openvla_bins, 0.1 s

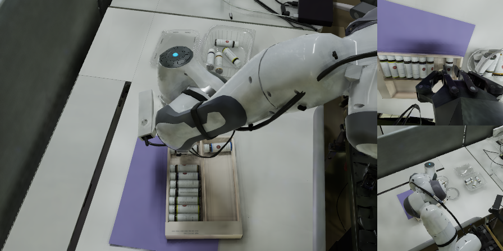R -16 56 1146, 1 58 81, -4 -81 58, 27. Camera 996, 0 -58 -81

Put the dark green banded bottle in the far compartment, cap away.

128 121 123 128 112 104 69
